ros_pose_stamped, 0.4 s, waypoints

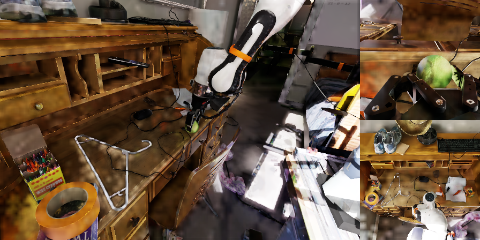R 513 -225 32, 14 -2 -99, 21 98 1, 61. Camera 369 458 445, 25 -84 -48, -94 -32 7
pose: {position: {x: 0.5133, y: -0.2249, z: 0.0322}, orientation: {x: 0.108, y: 0.992, z: -0.005, w: 0.069}}
gripper: {position: 0.0614}

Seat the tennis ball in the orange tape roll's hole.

pose: {position: {x: 0.5101, y: -0.2240, z: 0.0558}, orientation: {x: 0.104, y: 0.992, z: -0.006, w: 0.069}}
gripper: {position: 0.0213}
